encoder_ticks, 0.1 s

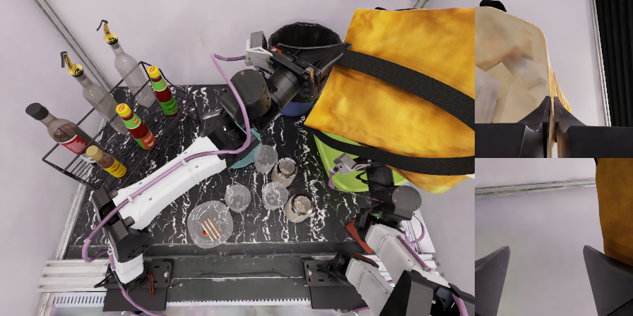R joints -22 65 13 66 -20 -87, 333 -407 270, 97 -1 23, -23 4 97, 84. L joints -52 117 117 21 -4 -94, 359 -189 516, 63 -69 36, -18 32 93, 5. Camera 28 -13 780, 43 1 -90, -1 -100 -2
1800,2791,2200,2797,1817,1057,84,1454,3376,3379,2282,1997,982,5

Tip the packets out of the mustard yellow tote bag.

1667,2798,2158,2826,1639,1028,86,1449,3471,3441,2338,2041,919,0
